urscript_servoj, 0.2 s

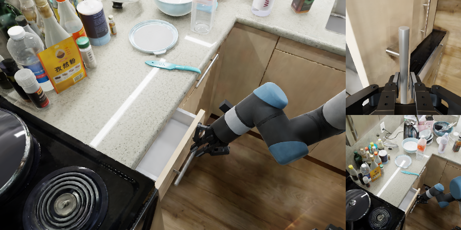R joints -193 -49 127 -175 -54 47, 541 164 -74, 24 55 -80, -77 -39 -50, 16. Camera 277 438 651, 47 -32 -82, -57 -82 0
servoj([-3.3650, -0.8617, 2.2100, -3.0622, -0.9391, 0.8197])
rq_move(207)

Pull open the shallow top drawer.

servoj([-3.4859, -0.9337, 2.4076, -3.0994, -0.9302, 0.6694])
rq_move(208)
